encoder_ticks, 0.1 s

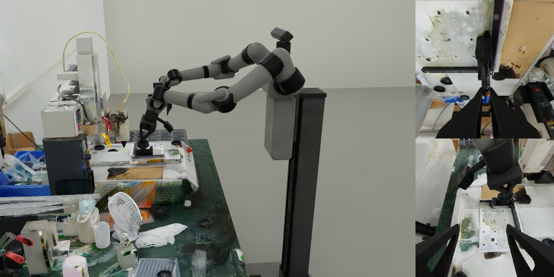R joints -41 55 -33 -86 32 3 -77, 513 -176 345, 2 82 -57, 100 -3 -2, 71. L joints -52 2 -40 -64 -77 -49 -66, 588 -39 272, 38 -1 -92, 1 100 -1, 11. Camera 496 1797 933, -10 -93 -34, -99 11 0
1583,2672,1670,1065,2417,2084,1178,71,1452,2073,1588,1325,1172,1489,1297,11

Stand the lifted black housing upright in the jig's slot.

1583,2672,1670,1065,2417,2084,1178,72,1457,2076,1587,1321,1172,1493,1300,0
